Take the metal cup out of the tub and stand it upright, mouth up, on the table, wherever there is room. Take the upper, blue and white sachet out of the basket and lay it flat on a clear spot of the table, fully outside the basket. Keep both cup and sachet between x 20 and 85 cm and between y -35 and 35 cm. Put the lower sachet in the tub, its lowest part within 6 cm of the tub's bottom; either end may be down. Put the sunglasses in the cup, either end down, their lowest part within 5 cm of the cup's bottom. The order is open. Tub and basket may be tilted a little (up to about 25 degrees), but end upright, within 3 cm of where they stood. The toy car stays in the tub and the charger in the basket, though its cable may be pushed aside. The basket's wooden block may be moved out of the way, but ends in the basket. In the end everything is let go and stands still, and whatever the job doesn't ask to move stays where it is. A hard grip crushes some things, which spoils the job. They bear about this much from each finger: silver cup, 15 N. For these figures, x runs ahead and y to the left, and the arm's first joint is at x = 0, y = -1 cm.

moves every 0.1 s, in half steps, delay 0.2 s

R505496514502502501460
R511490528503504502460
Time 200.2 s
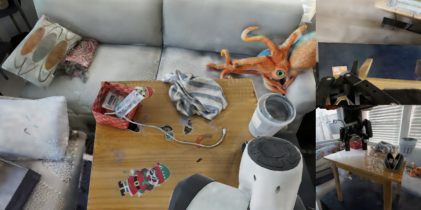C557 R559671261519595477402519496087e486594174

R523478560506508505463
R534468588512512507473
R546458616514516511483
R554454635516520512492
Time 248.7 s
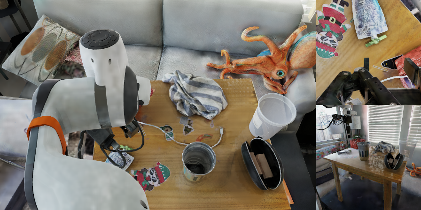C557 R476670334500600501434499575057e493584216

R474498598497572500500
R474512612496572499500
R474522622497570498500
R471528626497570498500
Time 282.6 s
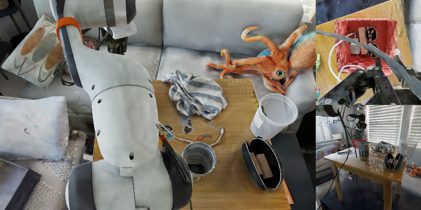C557 R471665387498600491526509596025e490619278

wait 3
R501516506
R505532514
R508564526500502500500
R510590537
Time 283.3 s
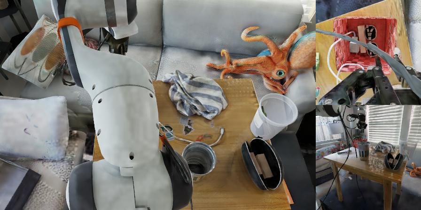C557 R472665387498600491526509596025e490619278

R508600536
R505598526
R502580514
R504560505
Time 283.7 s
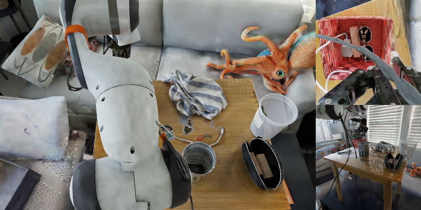C557 R473676391499599490527510596025e491623280

R503534500
R504516498
R505504496503502502474
R505500496503502502474
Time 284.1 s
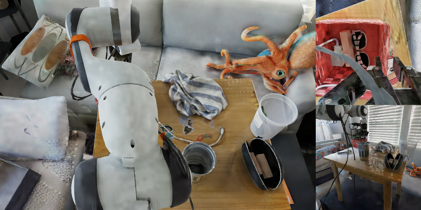C557 R473686392499599490527510596025e491624281

R504498495503502502478
R502498494503502502488
R502500491
R500506487
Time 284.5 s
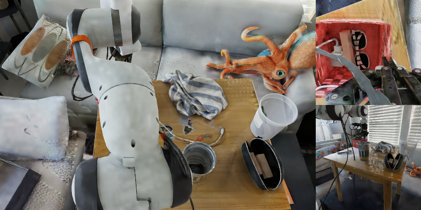C557 R473686393498600491527509596004e491623281

R496510485
R494512488
R492508494
R494506498
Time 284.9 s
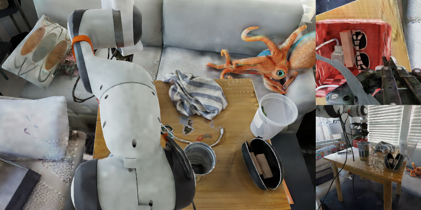C557 R474685392498600493527508596003e492620279

R494506501
R498506503
R498504503
R498504503
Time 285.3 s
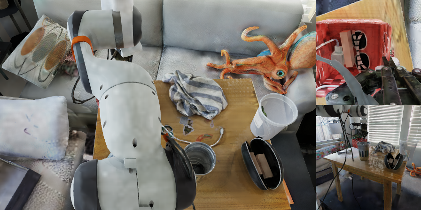C557 R474685391498600492527509596003e492619278

R498504503
R498504503
R498504503
R498504503
R498504503
R499504504
R499502504
R499502504
R499502504
R499502504
R496502489
R495502474
R492502457
R491500438
R492500424
R495500416
